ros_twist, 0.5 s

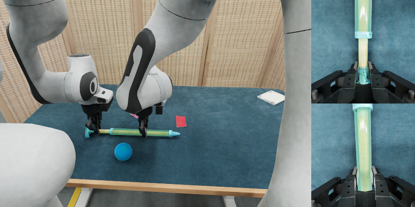R 409 62 23, 1 -1 -100, -100 3 -1, 23. L 415 269 27, 0 0 -100, -100 3 0, 17. Camera -156 -5 542, 84 3 -55, 3 -100 0

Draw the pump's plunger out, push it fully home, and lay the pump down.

right_twist: {linear: {x: -0.001, y: 0.000, z: -0.001}, angular: {x: 0.01, y: 0.01, z: 0.00}}
right_gripper: {position: 0.056}
left_twist: {linear: {x: 0.000, y: -0.001, z: 0.000}, angular: {x: -0.01, y: 0.00, z: -0.01}}
left_gripper: {position: 0.050}
